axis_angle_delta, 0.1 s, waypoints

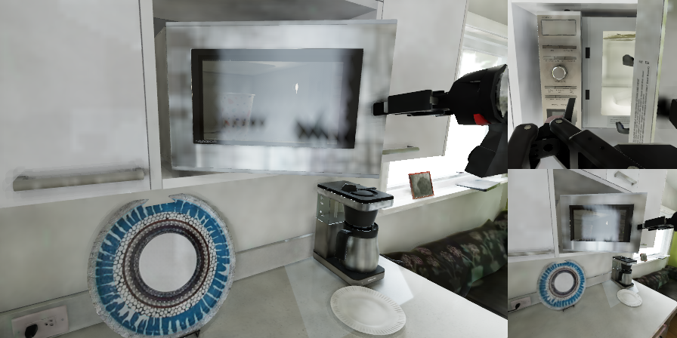R 428 125 647, 99 -4 -13, 4 100 1, 88. Camera 115 595 642, 84 -50 -20, -51 -86 1

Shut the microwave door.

position: 8.3 -5.0 0.2; rotation: -0.09 -0.59 -0.80 4.4; gripper: 8.8
